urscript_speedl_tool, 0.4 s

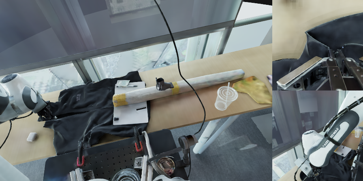R -598 775 438, -2 100 -1, -7 1 100, 12. Camera 829, -10 79 60, 99 12 0

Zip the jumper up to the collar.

speedl(in_tool([0.029, -0.003, -0.003, 0.00, 0.01, 0.02]), a=5)
rq_move(244)
